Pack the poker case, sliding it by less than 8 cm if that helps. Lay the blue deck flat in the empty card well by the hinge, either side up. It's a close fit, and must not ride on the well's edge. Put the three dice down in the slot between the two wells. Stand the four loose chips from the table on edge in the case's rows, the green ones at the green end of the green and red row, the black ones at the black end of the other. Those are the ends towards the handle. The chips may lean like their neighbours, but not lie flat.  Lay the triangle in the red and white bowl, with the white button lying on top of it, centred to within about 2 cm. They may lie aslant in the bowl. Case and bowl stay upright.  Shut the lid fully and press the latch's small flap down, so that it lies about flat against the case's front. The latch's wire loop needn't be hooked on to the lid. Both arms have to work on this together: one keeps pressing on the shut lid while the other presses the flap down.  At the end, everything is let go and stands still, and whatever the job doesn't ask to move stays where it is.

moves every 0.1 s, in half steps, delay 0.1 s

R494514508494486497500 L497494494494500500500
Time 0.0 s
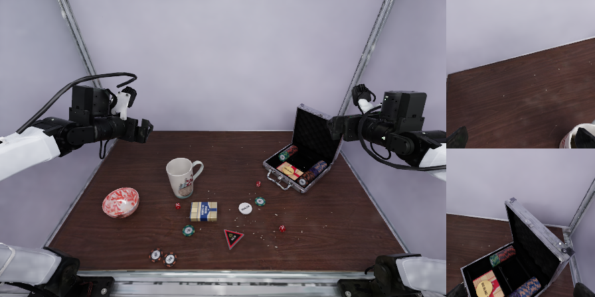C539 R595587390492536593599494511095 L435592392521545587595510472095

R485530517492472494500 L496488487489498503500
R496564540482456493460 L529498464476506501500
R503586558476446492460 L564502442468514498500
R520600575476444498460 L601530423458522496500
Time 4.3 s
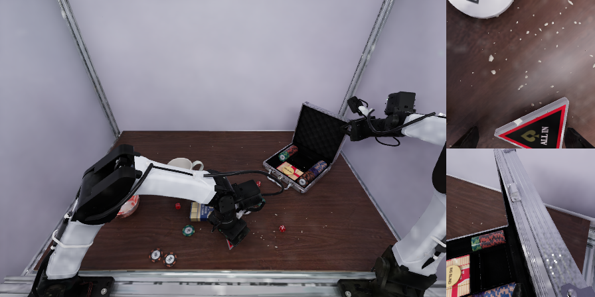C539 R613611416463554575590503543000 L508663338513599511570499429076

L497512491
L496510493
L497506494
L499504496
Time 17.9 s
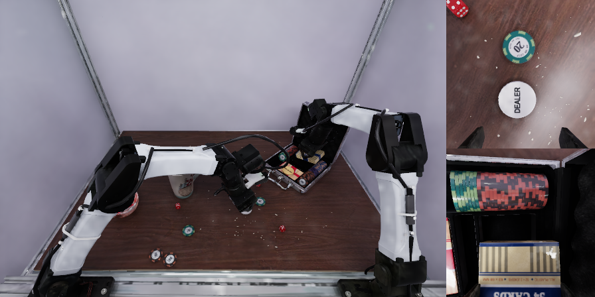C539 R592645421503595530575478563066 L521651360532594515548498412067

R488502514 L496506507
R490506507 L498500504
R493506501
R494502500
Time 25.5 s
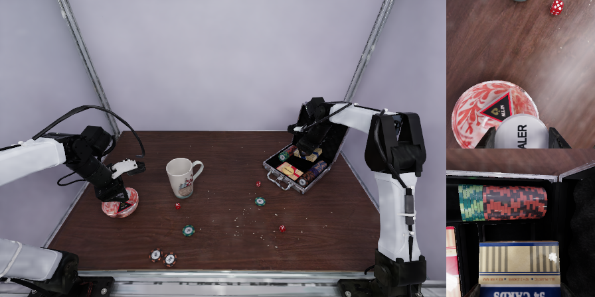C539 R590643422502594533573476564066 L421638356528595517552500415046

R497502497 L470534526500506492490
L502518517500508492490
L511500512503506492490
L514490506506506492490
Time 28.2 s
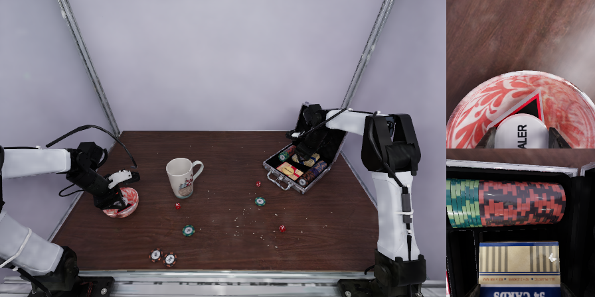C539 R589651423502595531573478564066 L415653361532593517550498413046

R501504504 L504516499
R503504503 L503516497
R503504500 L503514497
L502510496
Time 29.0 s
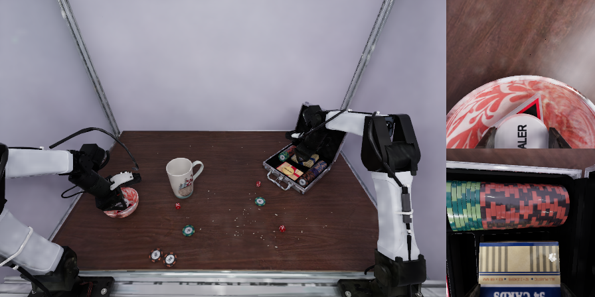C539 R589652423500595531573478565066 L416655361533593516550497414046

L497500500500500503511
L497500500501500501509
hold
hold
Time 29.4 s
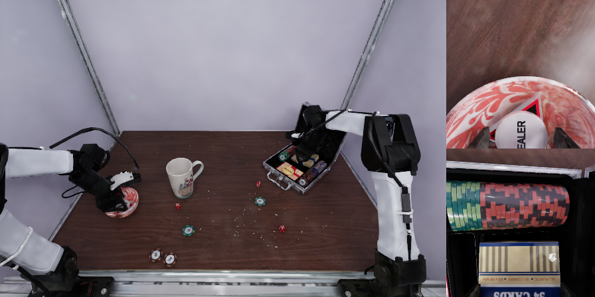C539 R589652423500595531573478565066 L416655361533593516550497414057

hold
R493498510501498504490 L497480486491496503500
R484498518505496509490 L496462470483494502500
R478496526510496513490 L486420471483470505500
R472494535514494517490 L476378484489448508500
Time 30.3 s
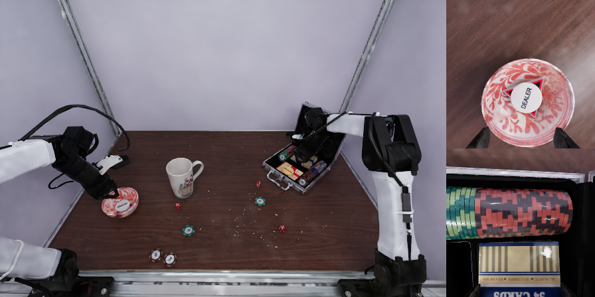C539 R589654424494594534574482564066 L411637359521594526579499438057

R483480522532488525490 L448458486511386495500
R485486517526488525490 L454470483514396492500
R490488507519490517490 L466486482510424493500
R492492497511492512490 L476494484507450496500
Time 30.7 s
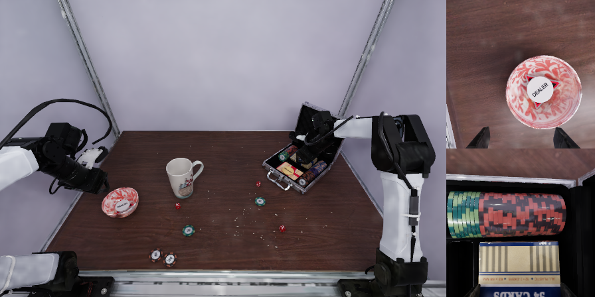C539 R589654424483589543576484563066 L405630357506592539599500485057

R492492497508494506490 L485494495504472499500
R492494497506494503490 L490498498503484500500
R492494497504494502490 L493498501503490500500
R492494497501494501490 L494498503501494501500
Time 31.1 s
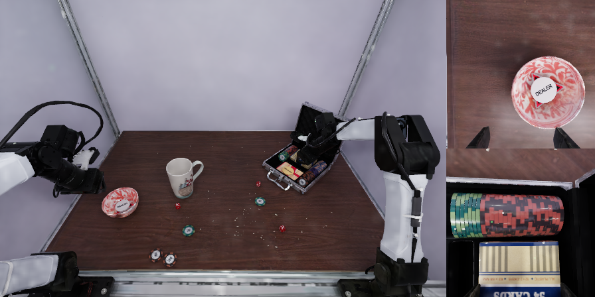C539 R589654424480587546576484563066 L403630356502591541600497500057

R492494497501494501490 L494496503
R492494497501494501490 L494496503
R493494498501494501490 L496494504
R493494498 L497494503
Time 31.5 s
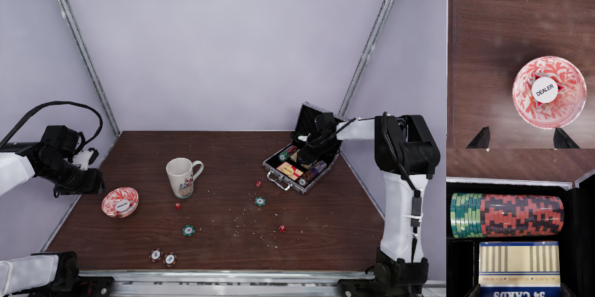C539 R589654424480587546576484563066 L403630355501591541600498502057

R493494498 L498496504
R493494498 L498496504
R494494497 L500496503
R494494497 L500496503
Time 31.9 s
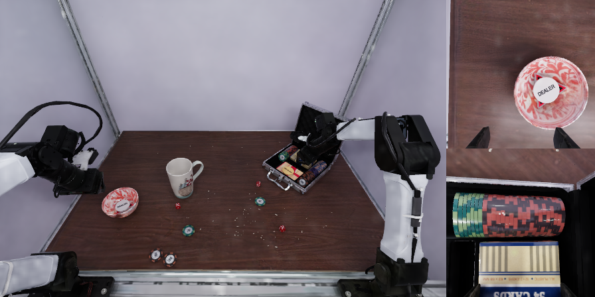C539 R589654424480587546575484564066 L402630355501591541600498502057

R494494497 L500496503
R496494498 L500496503
R496494498 L500496503
R496494498 L501496504
R496494498 L500496503
R496496498 L500496503
R496496498 L500496503
R496496498 L501496501
R496496498 L501496501
R496496498 L500496503
R496496498
R496496498
R496496498
R496496498
R496496498
R497496500501500501514
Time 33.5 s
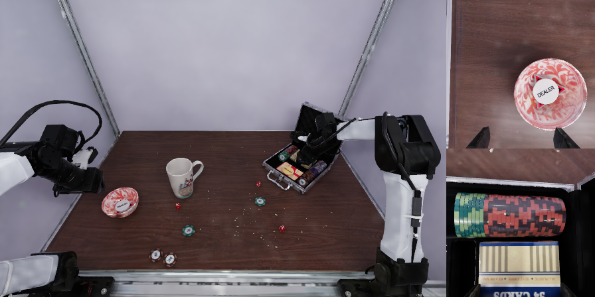C539 R589654424479587546575484565066 L402629356501591542600498502057

R497498500500500500509
R497498500500500500508
R513506505500504494500
R527516508500508492500
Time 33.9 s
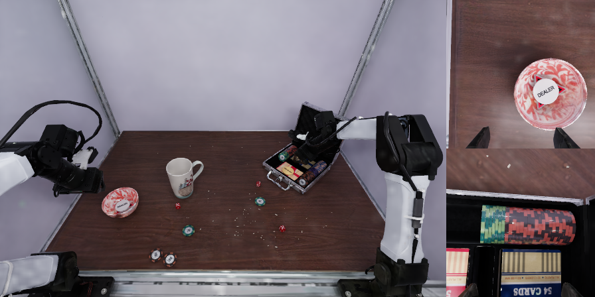C539 R584652423474585545572487568075 L402629356501591542600498502057

R530518508499510490500
R527518508499508490500
R523502498496508493500
R521488488492506494500
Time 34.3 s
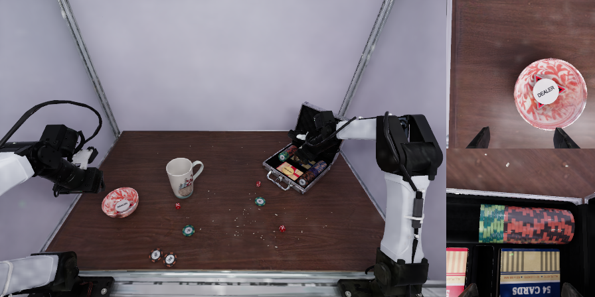C539 R585652423476586546573485567075 L402629356501591542600498502057

R509454466496506498500
R498420449
R474404415506504506500
R453412382508502511500
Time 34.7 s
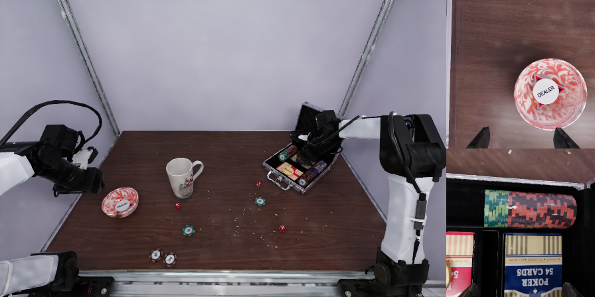C539 R587648418478587543573486566075 L402629356501591542600498502057

R437452350503502514487
R424484343498500516487
R424502351498502516480
R427508354497504517488
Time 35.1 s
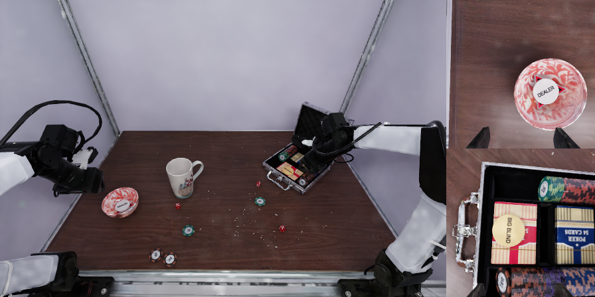C539 R578640394474586543572488568060 L402629356501591542600498502057

R428512358500508517483
R431514361500510517490
R431522364500512517491
R431526367498512518500
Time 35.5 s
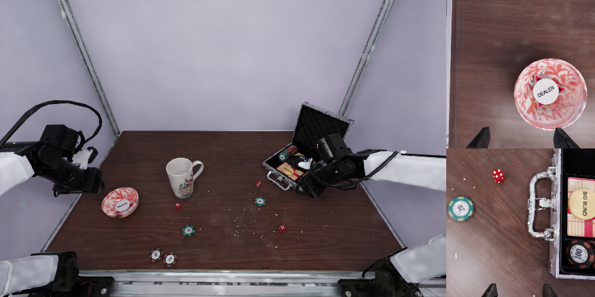C539 R567643368467585541570493571041 L402629356501591542600498502057

R436534378498510518500
R439536390498508518500
R458540421498506513500
R472540444497502506500
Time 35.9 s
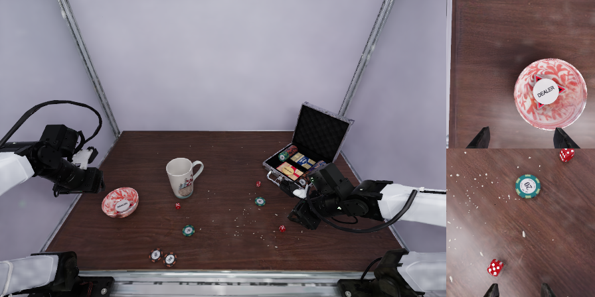C539 R557648346460584537567499574039 L402629356501591542600498502057

R488526479498506504500
R493512498500508503500
R494504506503508503500
R496502507503508503500
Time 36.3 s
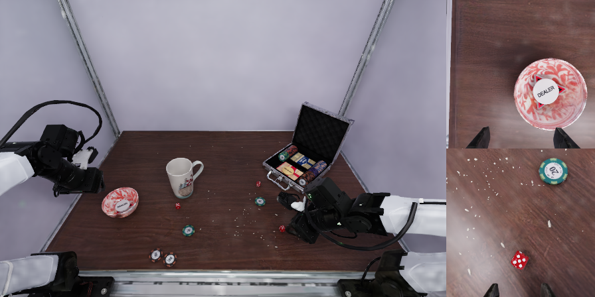C539 R555652340459584536566501575039 L402629356501591542600498502057

R497504506501506501500
R498504504
R497504503
R499506501
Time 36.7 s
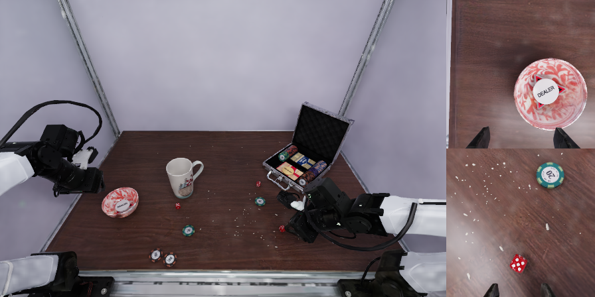C539 R554652341459583538568500574039 L402629356501591542600498502057

R500506500
hold
hold
hold
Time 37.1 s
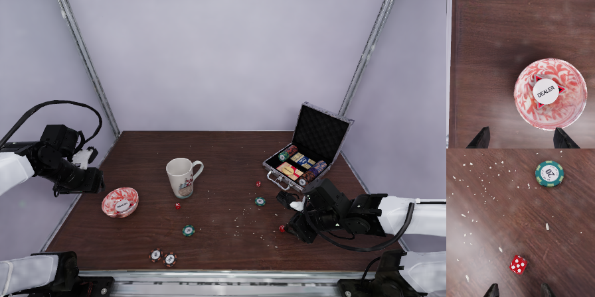C539 R554653341459583538569500573039 L402629356501591542600498502057

hold
R501498510500518500500
R502496520501538501500
R498496524501556501500
R494490528503568503500
R488484531504570504500
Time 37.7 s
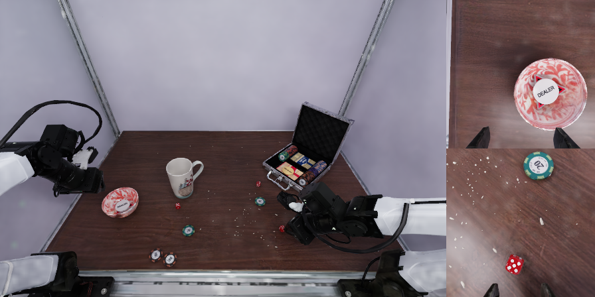C539 R555655341467585542578500563039 L402629356501591542600498502057

R487476532507572507500
R487478527507564507500
R488480520506558506500
R487494515506538506500
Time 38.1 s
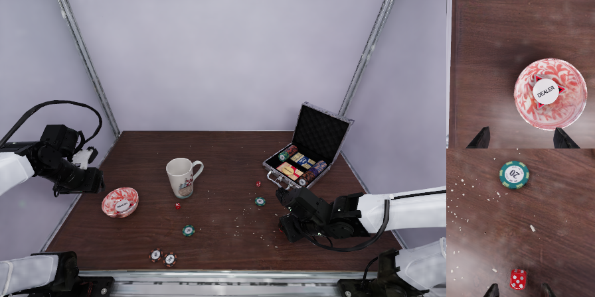C539 R552654343479583551592500539039 L402629356501591542600498502057

R486506514506522506500
R498522510503510500500
R506532506502506496500
R510526502503504494500
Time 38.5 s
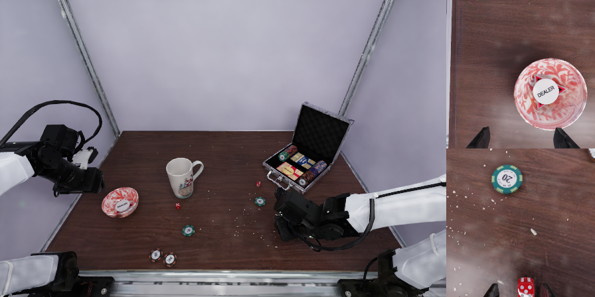C539 R550656344483583553596502529039 L402629356501591542600498502057

R510516502503502494500
R504500504
R503494506
R504496504
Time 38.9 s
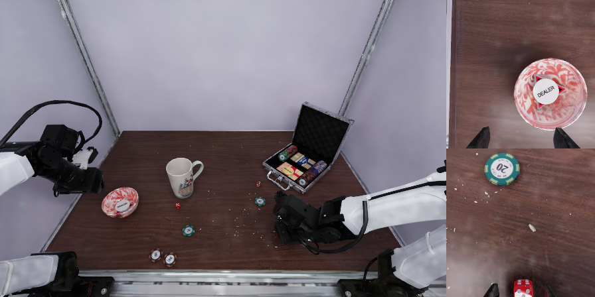C539 R550659344484583553596500528039 L402629356501591542600498502057

R506496506
R506498503
R504498502
hold
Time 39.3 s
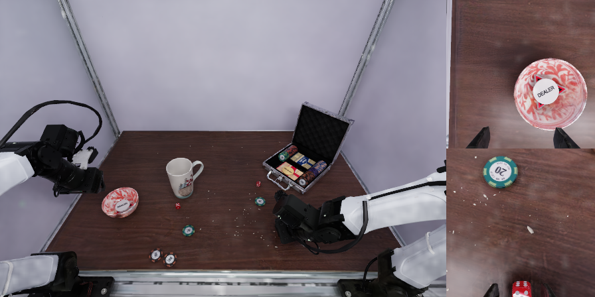C539 R551659344485583554596500527039 L402629356501591542600498502057

hold
R501500499500500500468
R501500499499500499468
R501500499499500499481
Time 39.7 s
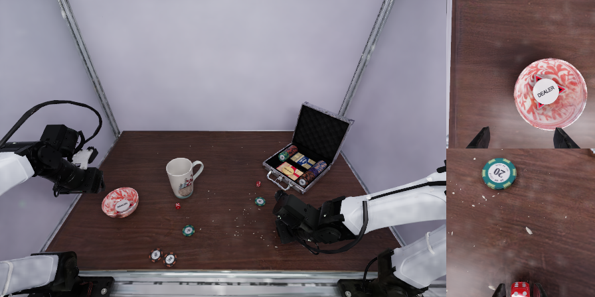C539 R551659344485583555596499527021 L402629356501591542600498502057

R501500499499500499494
R500500500500500500494
R500500500500500500494
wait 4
R507486490494494494490
R516474482490488487490
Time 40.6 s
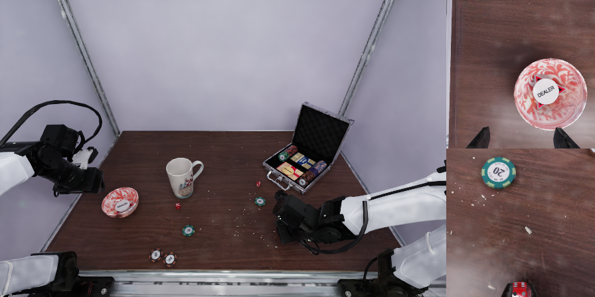C539 R551659344486583554596499527014 L402629356501591542600498502057

R514446514486476486490
R502420551483464491490
R502416609482458498490
R510428640482452501490
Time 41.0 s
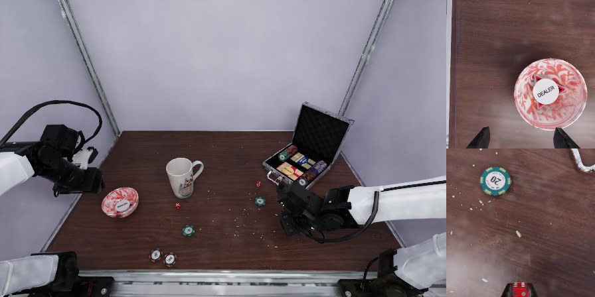C539 R554651349487586550594495532014 L402629356501591542600498502057

R518452655483448502490
R518472657486444503490
R516482662491444508490
R515482666500444514490
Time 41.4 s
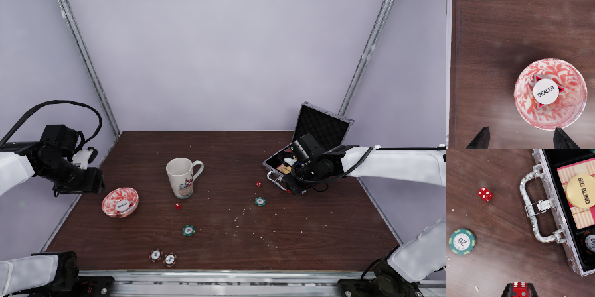C539 R561643376483589543591497542014 L402629356501591542600498502057

R515484674511446517490
R516488679518448519490
R516498664522456517490
R515506652525462518490
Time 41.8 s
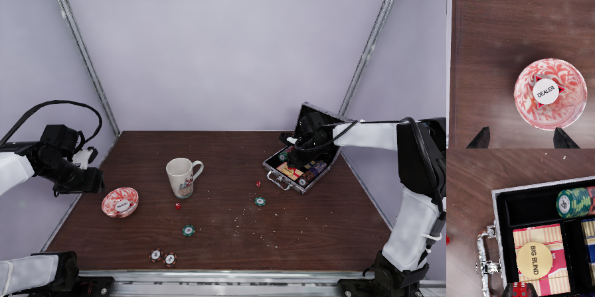C539 R568643404474587541583499556014 L402629356501591542600498502057

R509514605519472515490
R501516571512480513490
R499508540510486513490
R502498528508490511490
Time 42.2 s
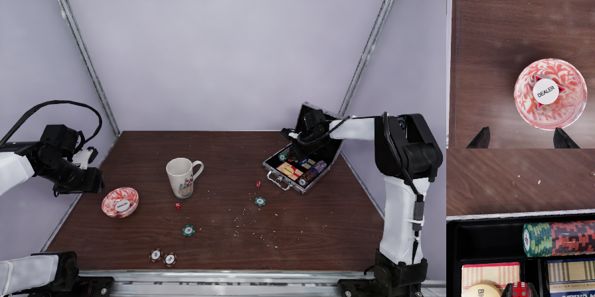C539 R573649418469586541578498562014 L402629356501591542600498502057

R500490523508492511490
R500486523508492511490
R492488521508492511490
R488488520508492511490
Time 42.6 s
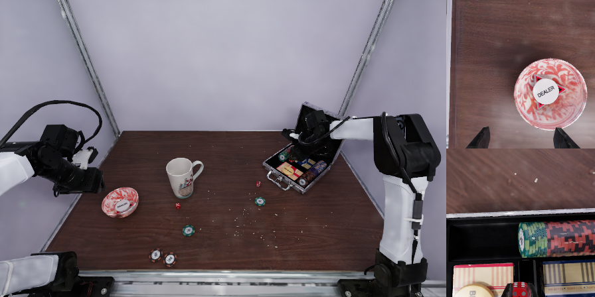C539 R574650419469585541578498563014 L402629356501591542600498502057

R488488520508492511490
R488488520508492511490
R490488518507494510490
R491488514505496509490
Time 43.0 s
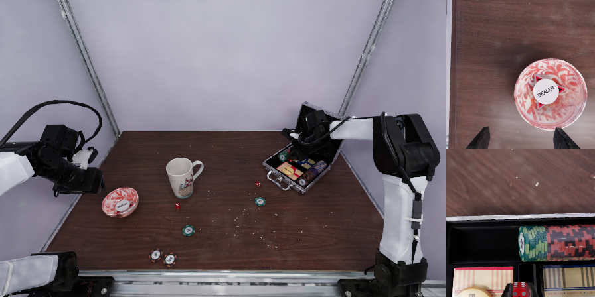C539 R574650420466584542577499564014 L402629356501591542600498502057

R494490508504496507490
R496496501
hold
hold
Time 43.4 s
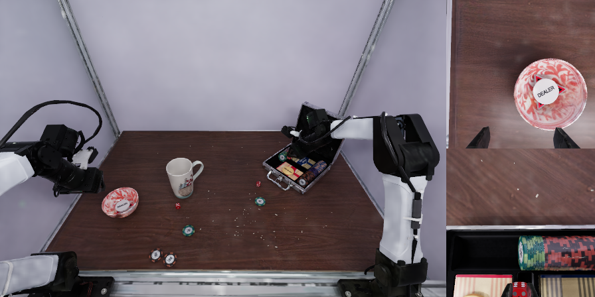C539 R573648422462582543575500566014 L402629356501591542600498502057

R502504496
R502504496
R502504496
R502504496
R503504497
R502504496
R502504496
R502504496
R503504497
R503504497
R503504497
R502504496
R502504496
R508514500
R515522505501500499490
R515530505
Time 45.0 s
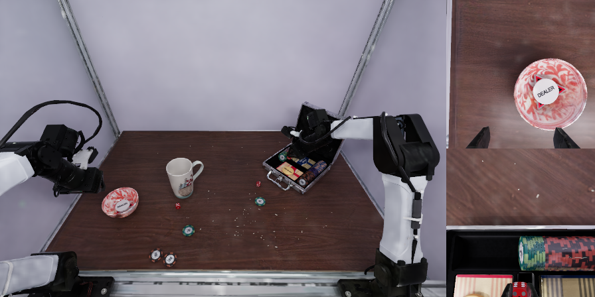C539 R573648422462582543575500566014 L402629356501591542600498502057

R514536506
R507536504501500499490
R501532504
R498520504
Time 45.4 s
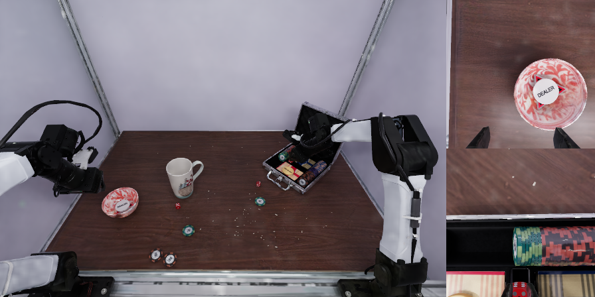C539 R575653421463582543576501565014 L402629356501591542600498502057

R498514504
R498508504
R497504506
R498504504
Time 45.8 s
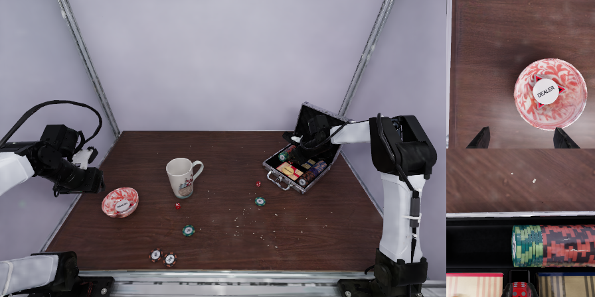C539 R575655421463582543576500565014 L402629356501591542600498502057

R498504504
R498504504
R499504501
hold
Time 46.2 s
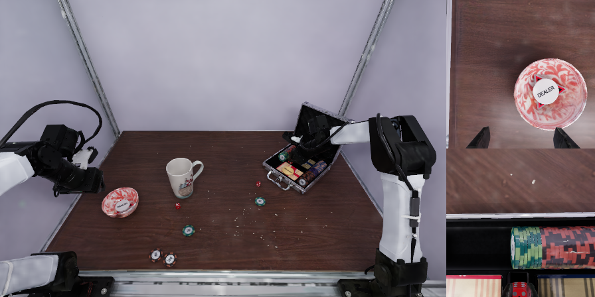C539 R575655422463582544576500565014 L402629356501591542600498502057

hold
hold
hold
R500500500497500500514
R500500500497500500512
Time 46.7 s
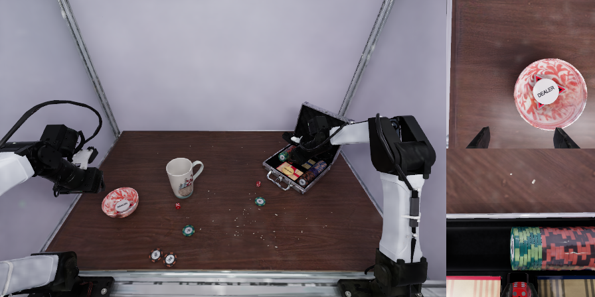C539 R575655422463582544576500565015 L402629356501591542600498502057

R500500500497500500510
hold
hold
hold
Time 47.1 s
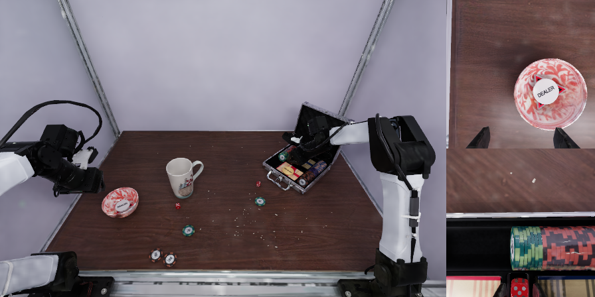C539 R575656422463582544576500565026 L402629356501591542600498502057

R502482493494502500500
R505468485492502500500
R488434473494504500500
R472400465500506500500
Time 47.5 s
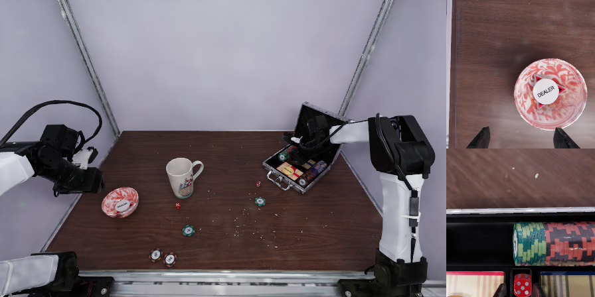C539 R575656420463584540576502565026 L402629356501591542600498502057

R430392445508506500505
R393392428516506502505
R363434404514504506511
R358478392508506506507
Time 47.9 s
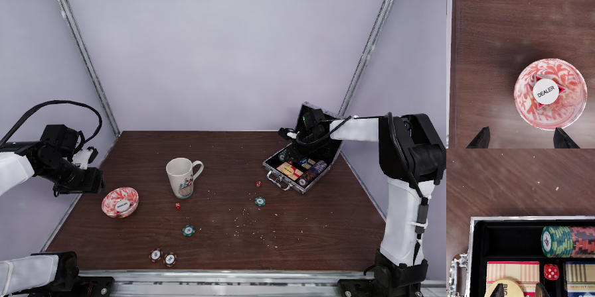C539 R565644412463584540574501567031 L402629356501591542600498502057

R379516403506506506505
R394528416508508506500
R429526440508506506500
R457520461508506506500
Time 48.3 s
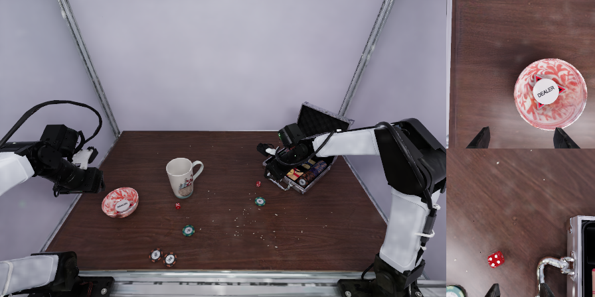C539 R544651392462586535570502571037 L402629356501591542600498502057

R480496491510508507500
R494484508511510506500
R498478513511510506500
R501480513510508504500
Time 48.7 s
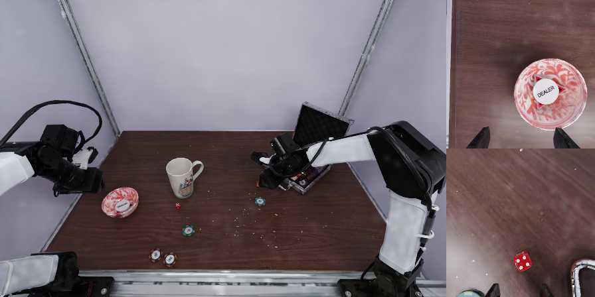C539 R540654388462586535570502571037 L402629356501591542600498502057

R501480510508508506500
R501482507507508504500
R501482507507506504500
R500482506506504503500
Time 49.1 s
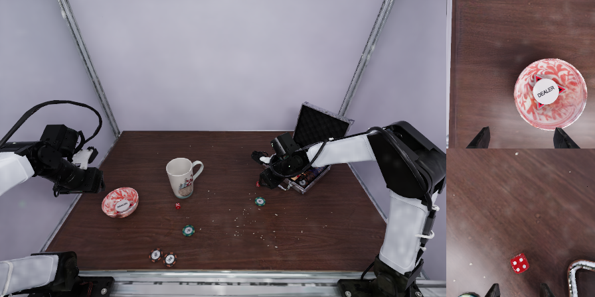C539 R541654389462585537572502570037 L402629356501591542600498502057

R498484504506502503500
R499492501
hold
R500504497
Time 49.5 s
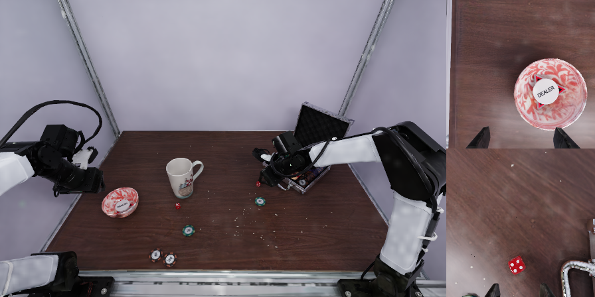C539 R541651390461583540573501569037 L402629356501591542600498502057

R500504497
R500504497
R500504497
R500504497
R500504497
R500504497
R500504497
R500504497
R500504497
R500504497
R500504497
R499504499
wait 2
R493504496497484500500
R485504493497468500500
R479506495496452498500
R473504501497440500500
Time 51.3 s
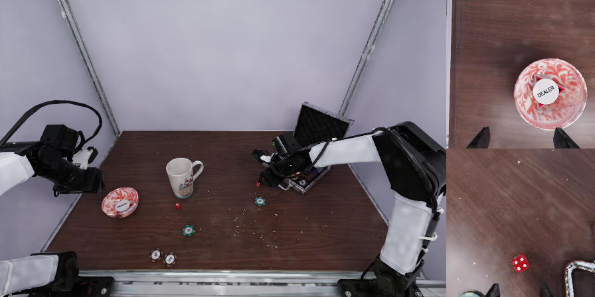C539 R540652388460584537568500573037 L402629356501591542600498502057

R474502508497436503500
R483500508498436504500
R487498510498442504500
R488496511500448506500
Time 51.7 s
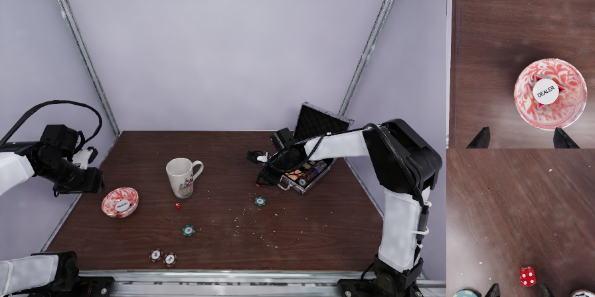C539 R536653390452584525547500588037 L402629356501591542600498502057

R488508514503466506500
R493522515501484507500
R497536506497492506500
R499542501496496504500
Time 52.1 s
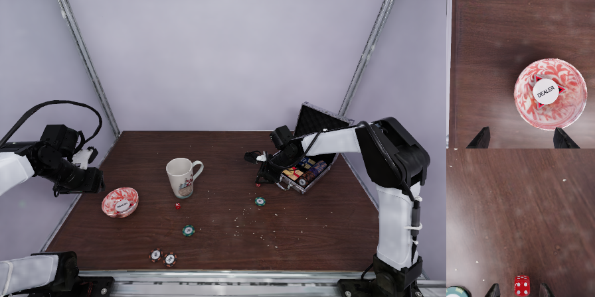C539 R535654392449584519533499594037 L402629356501591542600498502057

R501534499496496504500
R503524497496498504500
R501514501497498506500
R500508503497498506500
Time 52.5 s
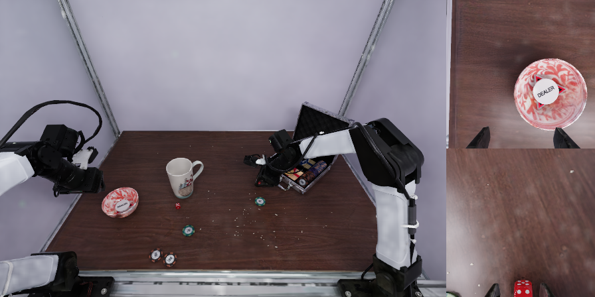C539 R535658391449584518533500594037 L402629356501591542600498502057

R501508501497498506500
R501510501496498504500
R501510501
R500508500
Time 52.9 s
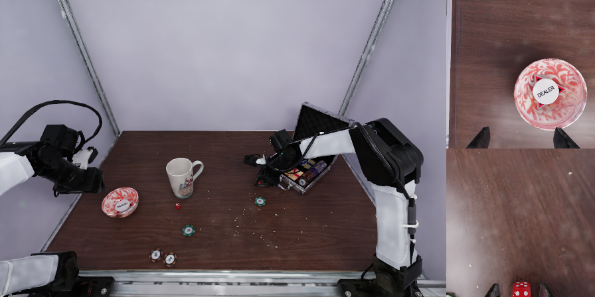C539 R535658392448584517533501595037 L402629356501591542600498502057

hold
R497494500
R497494503
R499494501
